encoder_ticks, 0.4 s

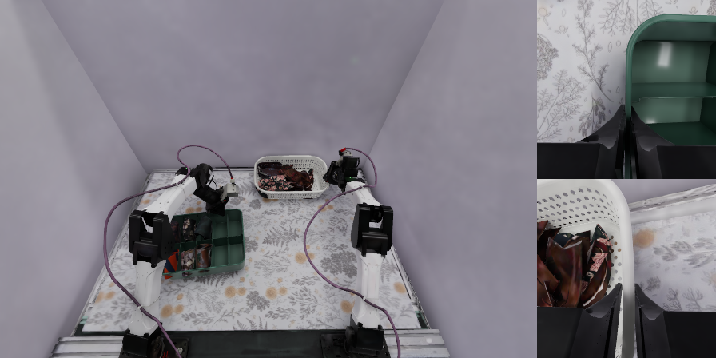R joints -7 142 115 -6 -15 14, 656 -334 70, 84 15 -52, -4 -94 -34, 11. L joints -12 137 123 -69 35 68, 457 141 69, -1 -59 -80, -99 -12 10, 2. Camera -59 -36 854, 67 -2 -74, -2 -100 0
1969,3666,3361,1979,1881,2212,11,1916,3603,3446,1262,2451,2819,2

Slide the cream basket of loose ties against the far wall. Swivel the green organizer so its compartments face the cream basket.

1972,3673,3373,1965,1891,2223,3,1888,3603,3447,1225,2479,2860,0
